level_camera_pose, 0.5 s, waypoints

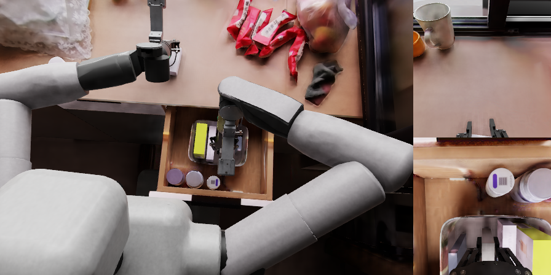R 50 815 135, -4 96 -29, -99 -1 10, 20. L -128 729 479, 0 74 67, 100 2 -2, 32. Camera 759, 0 98 22, 100 0 0
R513704284496596471401499510020 L468682370500574567600502498032

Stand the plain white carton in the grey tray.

R513703284497596471401500510035 L467677372505574567599502490030
